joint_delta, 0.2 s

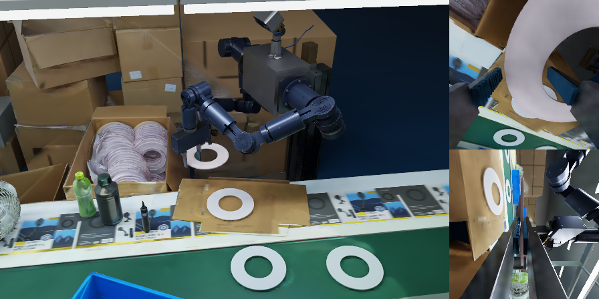R joints 96 -110 71 98 61 -63 23, 395 15 142, 23 97 0, 0 0 100, 4. L joints -150 -109 145 -69 -44 114 5, 517 114 148, -2 -1 -100, -96 -29 2, 63. Torso joints 529. Base. Camera 1001 1490 1201, -35 -75 -56, -91 42 0

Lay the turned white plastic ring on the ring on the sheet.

R500500500500500500500496 L511496494498513504503484 B500500500
